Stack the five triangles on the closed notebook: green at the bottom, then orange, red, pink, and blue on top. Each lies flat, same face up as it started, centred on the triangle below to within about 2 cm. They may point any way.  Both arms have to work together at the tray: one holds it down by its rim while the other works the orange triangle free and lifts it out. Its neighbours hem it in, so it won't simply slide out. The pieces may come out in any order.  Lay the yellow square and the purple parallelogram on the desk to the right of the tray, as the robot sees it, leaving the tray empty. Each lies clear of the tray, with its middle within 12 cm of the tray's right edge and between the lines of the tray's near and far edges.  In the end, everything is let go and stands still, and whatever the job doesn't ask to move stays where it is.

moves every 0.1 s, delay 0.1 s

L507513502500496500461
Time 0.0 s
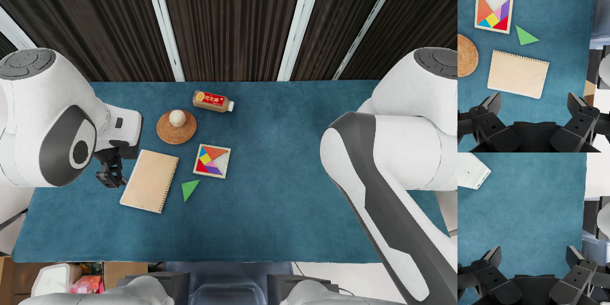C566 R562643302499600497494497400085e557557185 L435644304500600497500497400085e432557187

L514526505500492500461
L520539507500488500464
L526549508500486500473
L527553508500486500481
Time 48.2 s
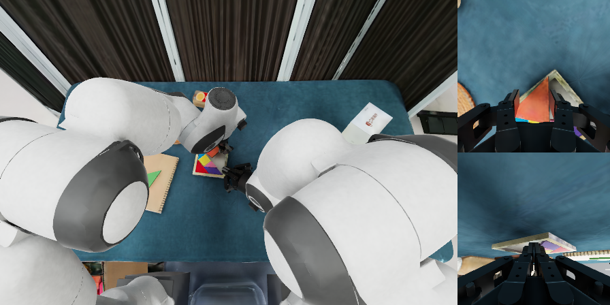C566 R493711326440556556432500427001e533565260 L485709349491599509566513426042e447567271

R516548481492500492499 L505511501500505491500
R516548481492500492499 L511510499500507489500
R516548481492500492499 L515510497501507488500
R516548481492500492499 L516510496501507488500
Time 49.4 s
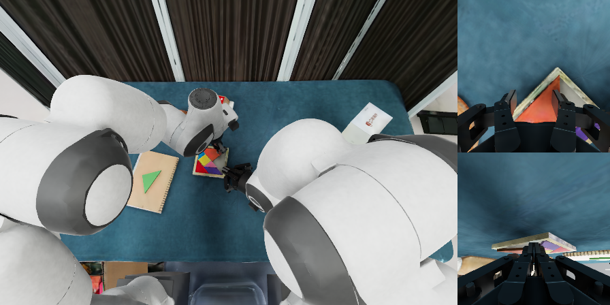C566 R493711326440556556432500427001e533565260 L484711350503600509560505420046e442568274

R516548481492500492499 L513506497501500497500
R516548481492500492499 L509505498
R516548481492500492499 L505503499
R516548481492500492499 L502501499
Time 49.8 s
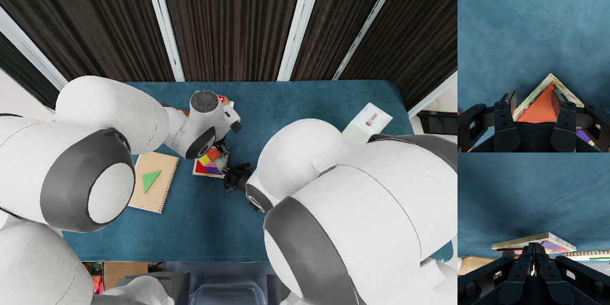C566 R493711326440556556432500427001e533565260 L486712349506599509559504419046e443569275

R516548481492500492499
R516548481492500492499
R516548481492500492499
R516548481492500492499
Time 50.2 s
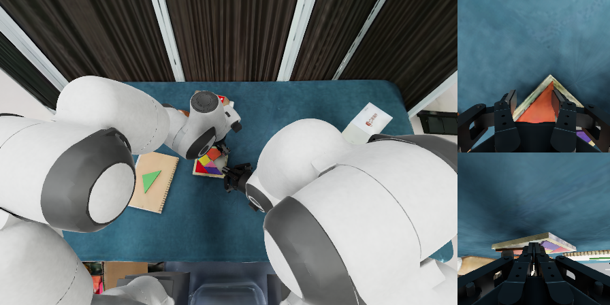C566 R493711326440556556432500427001e533565260 L487712349506599510559504420046e443569275

R516548481492500492499
R516548481492500492499
R516548481492500492499
R516548481492500492499
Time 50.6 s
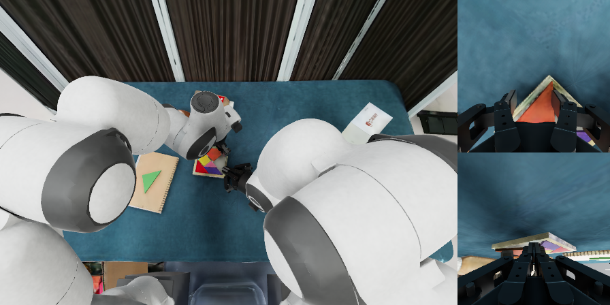C566 R493711326440556556432500427001e533565260 L487713349506599509560504420046e443569275

R516548481492500492499
R516548481492500492499
R516548481492500492499 L499495501
R516548481492500492499 L499490501
R516548481492500492499 L499490501
R516548481492500492499 L499490501
R516548481492500492499 L499490501
R516548481492500492499 L499491501
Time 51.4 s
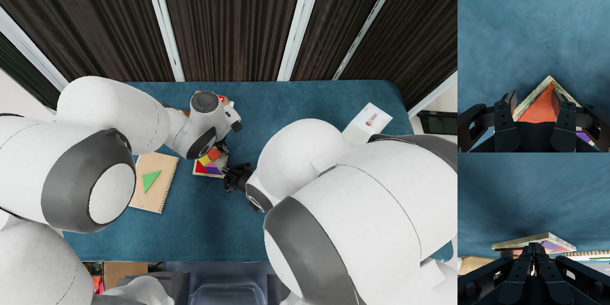C566 R493711326440556556432500427001e533565260 L487712349506599510560504420046e443569274

R516548481492500492499 L499492500
R516548481492500492499 L498493500
R516548481492500492499 L497495499
R516548481492500492499 L496497499
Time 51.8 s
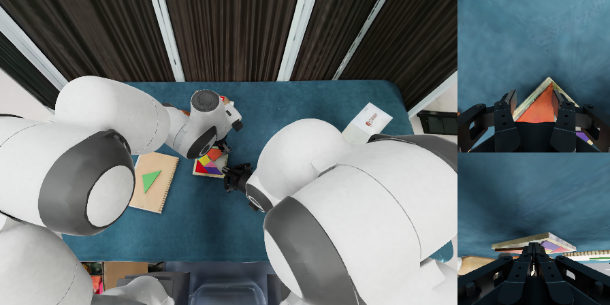C566 R493711326440556556432500427001e533565260 L488710349506599510560504420046e443568274

R516548481492500492499 L497499499
R516548481492500492499 L497500499
R516548481492500492499
R516548481492500492499
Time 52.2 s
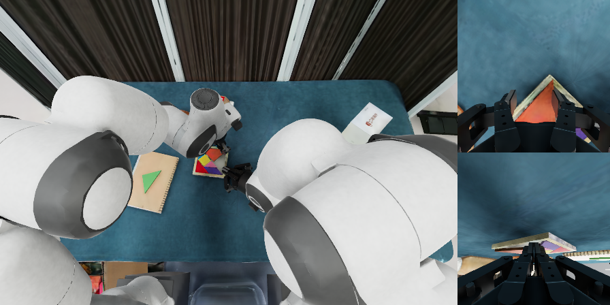C566 R493711326440556556432500427001e533565260 L487710349506599509560504420046e443568273

R516548481492500492499
R516548481492500492499
R516548481492500492499
R516548481492500492499
R516548481492500492499
R516548481492500492499
R516548481492500492499 L502502498
R516548481492500492499 L503503495
R516548481492500492499 L504504493
R516548481492500492499 L505504492
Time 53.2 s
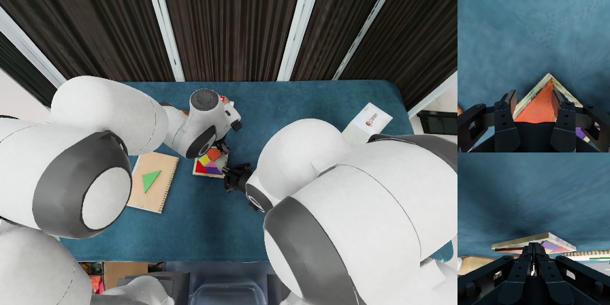C566 R493711326440556556432500427001e533565260 L487711348506599509560504420046e442568273

R516548481492500492499 L504505494
R516548481492500492499 L504505497
R516548481492500492499 L504505499
R516548481492500492499 L504505501
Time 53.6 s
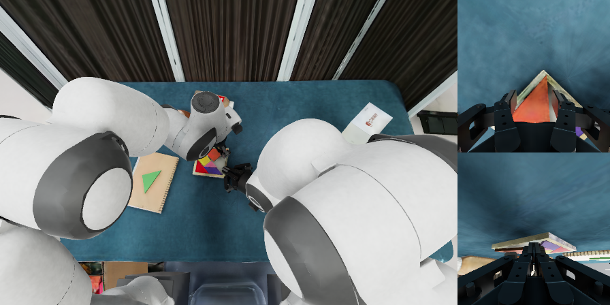C566 R493711326440556556432500427001e533565260 L487711346505600508559503419046e443568273

R516548481492500492499 L503504502
R516548481492500492499 L503505502
R516548481492500492499 L503504502
R516548481492500492499 L503504502
R516548481492500492499 L503504503
R516548481492500492499 L503504503
R516548481492500492499 L503504503
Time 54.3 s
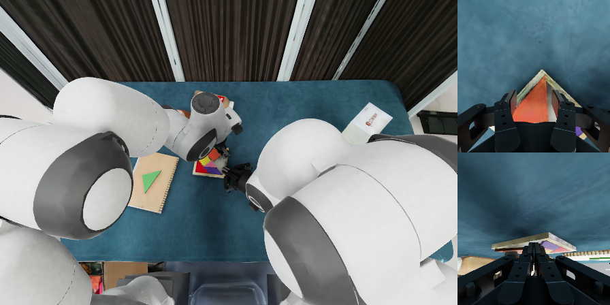C566 R493711326440556556432500427001e533565260 L487712346506600508559503420046e443568273

R516548481492500492499 L502504502
R516548481492500492499 L501504502
R516548481492500492499 L500503502
R516548481492500492499 L499502502
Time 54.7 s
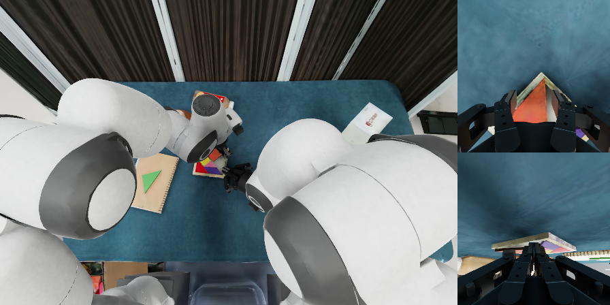C566 R493711326440556556432500427001e533565260 L488712346506599509560504420046e444568273

R516548481492500492499
R516548481492500492499
R516548481492500492499
R516548481492500492499
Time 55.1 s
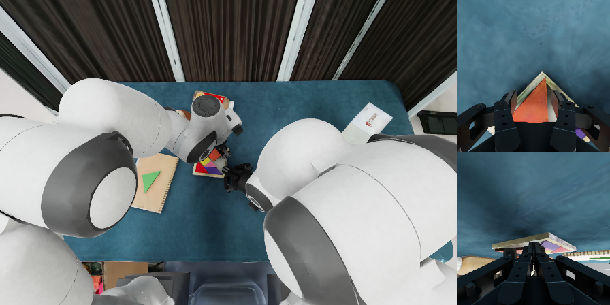C566 R493711326440556556432500427001e533565260 L488713346506599510560504420046e444568274

R516548481492500492499
R516548481492500492499
R516548481492500492499
R516548481492500492499
R516548481492500492499
R516548481492500492499
R516548481492500492499
R516548481492500492499 L500502499
R516548481492500492499 L500503499
R516548481492500492499 L500502499
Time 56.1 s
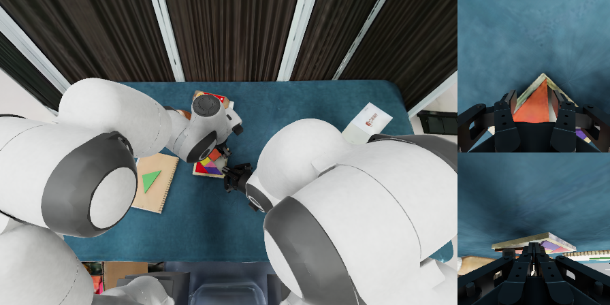C566 R493711326440556556432500427001e533565260 L488713347506599510560504420046e444569274

R516548481492500492499
R516548481492500492499
R516548481492500492499
R516548481492500492499
R516548481492500492499
R516548481492500492499
R516548481492500492499
R516548481492500492499
R516548481492500492499
R516548481492500492499 L500500500500500500460
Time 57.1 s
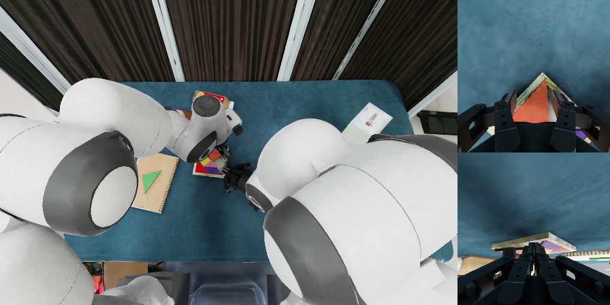C566 R493711326440556556432500427001e533565260 L488713347506599509560504420046e444569274

R516548481492500492499 L500500500500500500460
R516548481492500492499 L500500500500500500460
R516548481492500492499 L499501500500500500466
R516548481492500492499 L499501500500500500473
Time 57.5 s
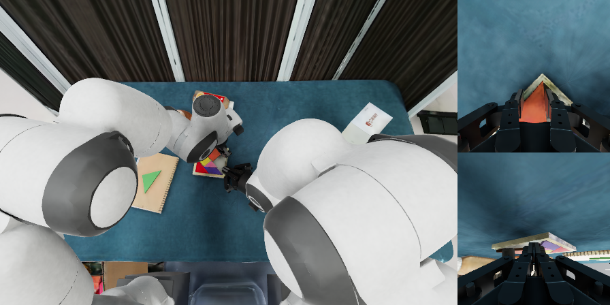C566 R493711326440556556432500427001e533565260 L488713347506599510560504420027e444569274

R516548481492500492499 L499501500500500500473
R516548481492500492499 L499502500500500500473
R516548481492500492499
R516548481492500492499
R516548481492500492499
R516548481492500492499
R516548481492500492499 L498490499
R516548481492500492499 L498479497
R516548481492500492499 L483466490499507501490
R516548481492500492499 L469454482498513501490
R516548481492500492499 L457458473497517502490
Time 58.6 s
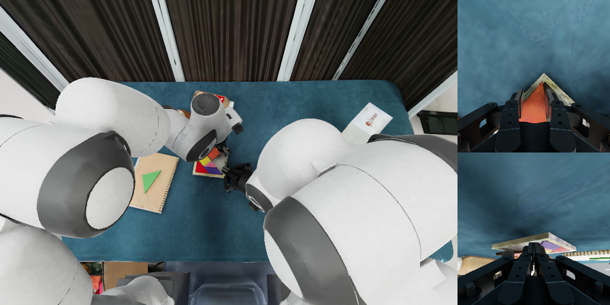C566 R493711326440556556432500427001e533565260 L486709347507599510556504417027e441566271

R516548481492500492499 L449467466497517502490
R516548481492500492499 L448479461497516503490
R516548481492500492499 L464487465497512502490
R516548481492500492499 L467490465497512502490
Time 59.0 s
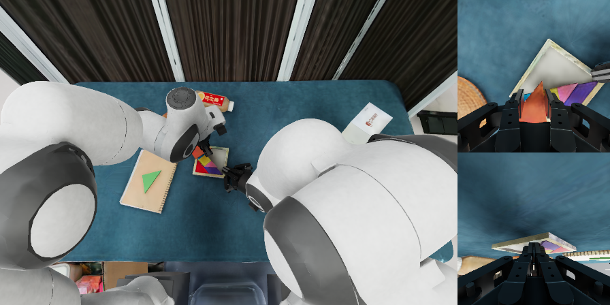C566 R493711326440556556432500427001e533565260 L471704342506600507544504410027e436561264

R516548481492500492499 L468490466498514501490
R516548481492500492499 L463490466498515501490
R516548481492500492499 L470490472499512501490
R516548481492500492499 L467490471499512501490
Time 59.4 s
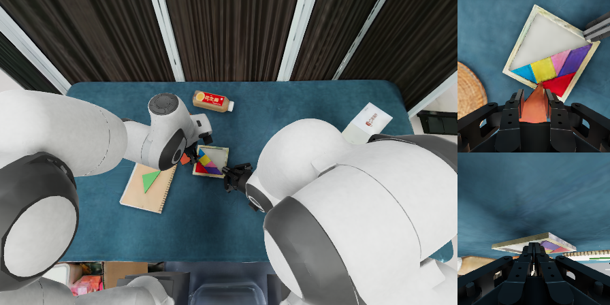C566 R493711326440556556432500427001e533565260 L462704336506600504533502406027e433558259

R516548481492500492499 L466490470499513501490
R516548481492500492499 L461491468499515501490
R516548481492500492499 L469491473499511501490
R516548481492500492499 L467491472499512502490
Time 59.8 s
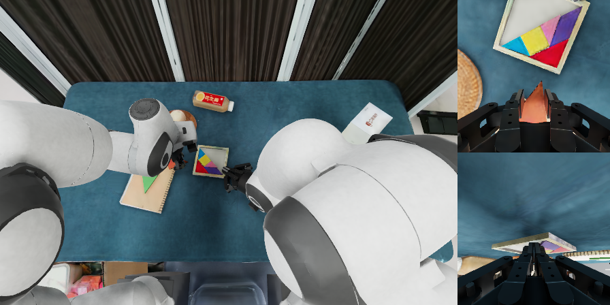C566 R493711326440556556432500427001e533565260 L451703330506600502522501402027e432556254

R516548481492500492499 L466491471499513502490
R516548481492500492499 L463492468499514502490
R516548481492500492499 L470492472499511501490
R516548481492500492499 L471495473499511501490
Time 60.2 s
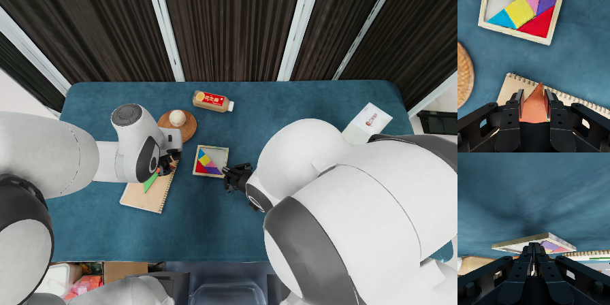C566 R493711326440556556432500427001e533565260 L442703325505600501511501401026e431554250

R516548481492500492499 L474497475499511501490
R516548481492500492499 L475498476499510501490
R516548481492500492499 L477499478499509501490
R516548481492500492499 L481499481499508501490
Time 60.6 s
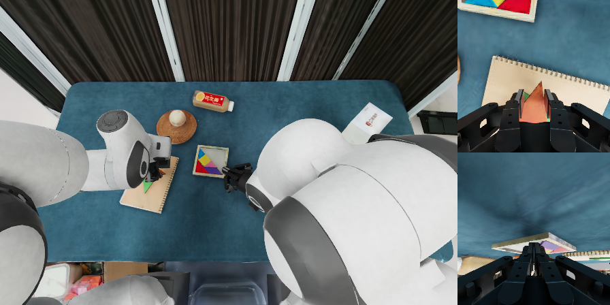C566 R493711326440556556432500427001e533565260 L435704321504600500502499400026e430554248

R516548481492500492499 L484498484499507501490
R516548481492500492499 L489497487500505501490
R516548481492500492499 L493498489500504501490
R516548481492500492499 L496501490
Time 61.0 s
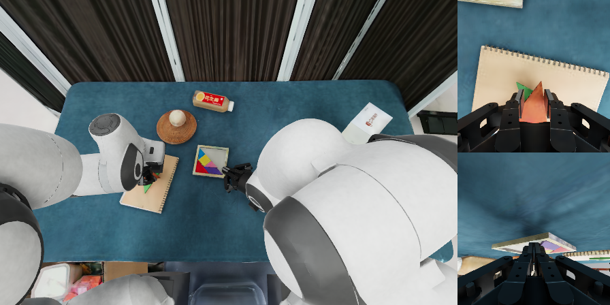C566 R493711326440556556432500427001e533565260 L431705319504600498498499400026e430554248

R516548481492500492499 L497503491
R516548481492500492499 L497506492
R516548481492500492499 L498507493
R516548481492500492499 L499506494
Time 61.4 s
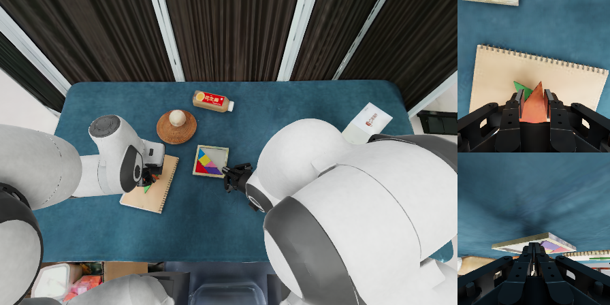C566 R493711326440556556432500427001e533565260 L431705318504600498496499400026e429554248

R516548481492500492499 L499505494
R516548481492500492499 L500503495
R516548481492500492499 L500501495
R516548481492500492499 L500500495
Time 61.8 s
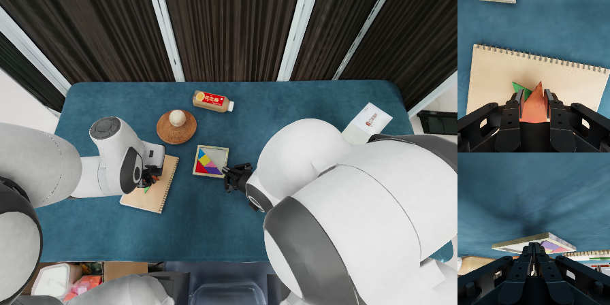C566 R493711326440556556432500427001e533565260 L431707318504600498496498400026e429554249

R516548481492500492499 L500500495
R516548481492500492499 L500500495
R516548481492500492499 L500499496
R516548481492500492499 L499499497
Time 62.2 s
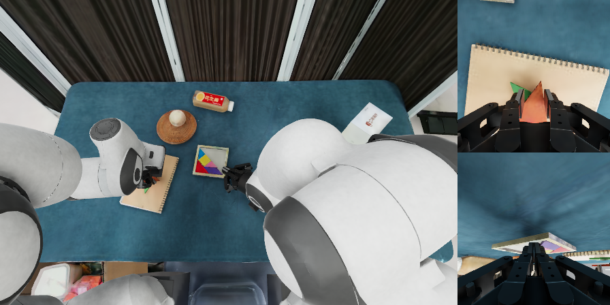C566 R493711326440556556432500427001e533565260 L431707317504600498496499400026e429554249

R516548481492500492499 L499498499
R516548481492500492499 L499497500
R516548481492500492499 L499497500
R516548481492500492499 L499497500
R516548481492500492499 L500498499
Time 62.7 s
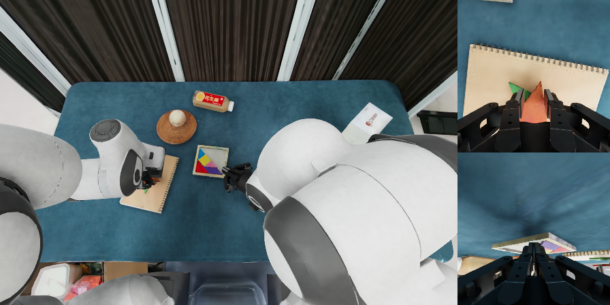C566 R493711326440556556432500427001e533565260 L431707317504600499496499400026e429554249

R516548481492500492499
R516548481492500492499
R516548481492500492499
R516548481492500492499
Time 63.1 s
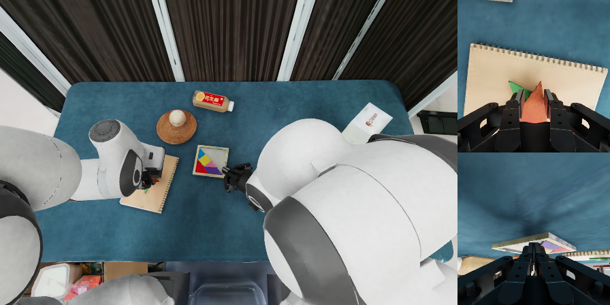C566 R493711326440556556432500427001e533565260 L431707317503600499496499400026e429554248

R516548481492500492499
R516548481492500492499
R516548481492500492499 L504502500
R516548481492500492499 L506503500
R516548481492500492499 L506503501
R516548481492500492499 L505506501
R516548481492500492499 L504508501
R516548481492500492499 L504510501
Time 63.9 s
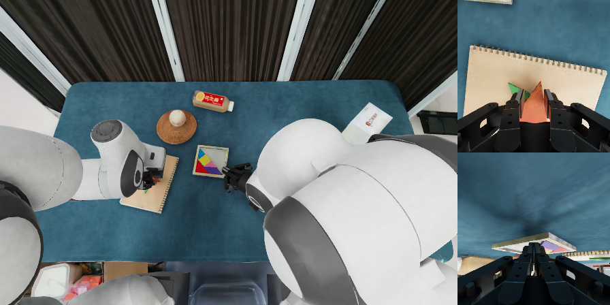C566 R493711326440556556432500427001e533565260 L431707316503600499496499400026e429554249

R516548481492500492499 L503511501
R516548481492500492499 L503510502
R516548481492500492499 L502510503
R516548481492500492499 L501508503
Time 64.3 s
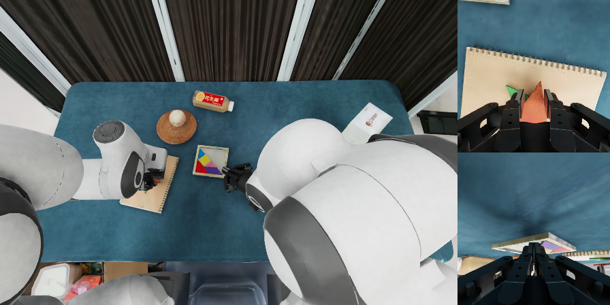C566 R493711326440556556432500427001e533565260 L432708316503600498496498400026e429554249

R516548481492500492499 L501507504
R516548481492500492499 L501507504
R516548481492500492499 L501506504
R516548481492500492499 L501506503
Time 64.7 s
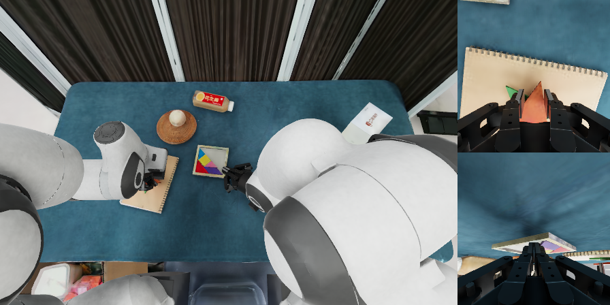C566 R493711326440556556432500427001e533565260 L432709316503600499496499400026e428554250

R516548481492500492499 L501505503
R516548481492500492499 L501503503
R516548481492500492499 L500500504
R516548481492500492499 L500499503
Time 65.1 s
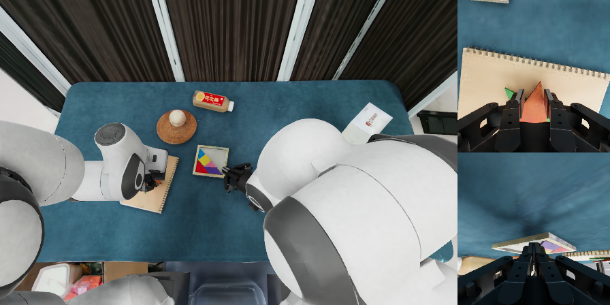C566 R493711326440556556432500427001e533565260 L432710316503600499496499400026e428555252

R516548481492500492499 L500499502
R516548481492500492499
R516548481492500492499
R516548481492500492499
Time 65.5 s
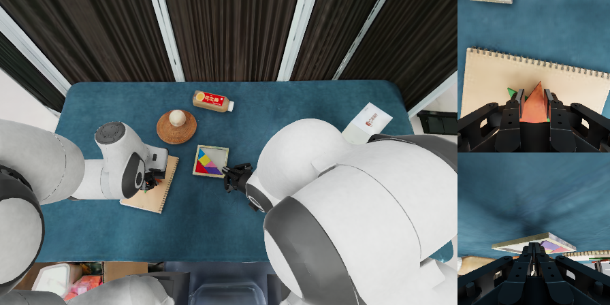C566 R493711326440556556432500427001e533565260 L432710317504600499496499400026e427555252

R516548481492500492499
R516548481492500492499 L500499499500500500522
R516548481492500492499 L500499499500500500522
R516548481492500492499 L500499499500500500522
R516548481492500492499 L500499499500500500515
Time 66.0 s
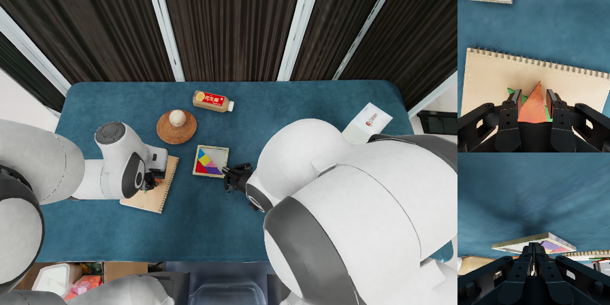C566 R493711326440556556432500427001e533565260 L432710317504600499496499400041e427555252

R516548481492500492499 L500499499500500500507
R516548481492500492499
R516548481492500492499
R516548481492500492499
R516548481492500492499
R516548481492500492499
R516548481492500492499
R516548481492500492499
R516548481492500492499 L500488498
R516548481492500492499 L500477496
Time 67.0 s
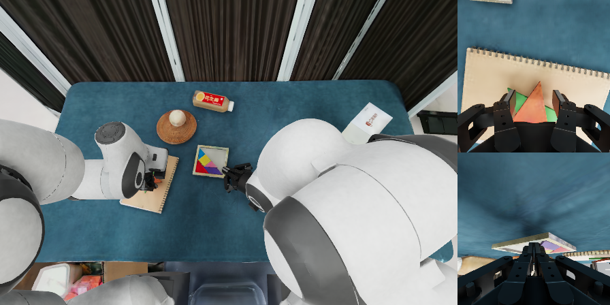C566 R493711326440556556432500427001e533565260 L432710317504600499496499400048e428555251

R516548481492500492499 L511470502500508500500
R516548481492500492499 L520465507500517501500
R516548481492500492499 L530473513501523502460
R516548481492500492499 L538483518501525501460
